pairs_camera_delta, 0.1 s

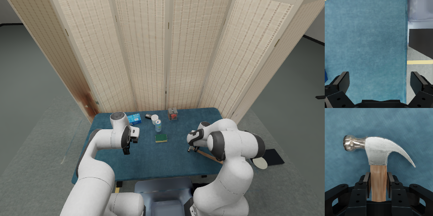R 302 369 1164, -5 77 64, 49 -54 68, 22. L -223 264 885, 0 69 72, 2 72 -69, 85. Camera 1128, 1 -68 -73

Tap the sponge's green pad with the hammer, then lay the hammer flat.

R: position x=-4 y=-1 z=+2 rotation rx=+0.9 ry=-1.1 rz=+1.0 grip=-18
